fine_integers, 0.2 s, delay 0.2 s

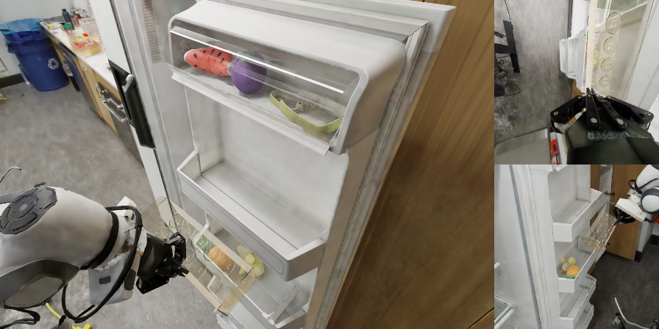R 517 -75 344, 43 -3 -90, 90 12 42, 3. Camera 438 -421 915, 47 60 -65, 77 -64 -3
51741,-7535,34405,18399,20691,3844,265

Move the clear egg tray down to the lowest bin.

49972,-6623,29036,17988,20485,4097,0
